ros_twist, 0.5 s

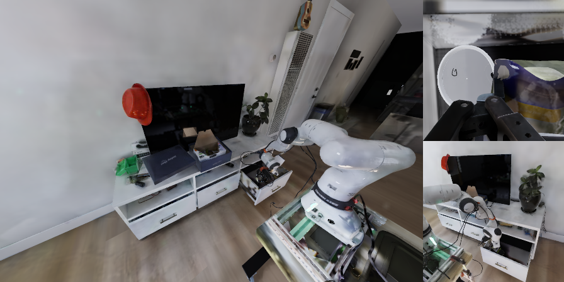R 457 -216 241, 22 37 -90, 98 -9 19, 56. Camera -24 638 1242, 73 -42 -54, -49 -87 2

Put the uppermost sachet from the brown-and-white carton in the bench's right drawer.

twist: {linear: {x: -0.007, y: 0.011, z: -0.033}, angular: {x: 0.00, y: -0.01, z: 0.00}}
gripper: {position: 0.017}
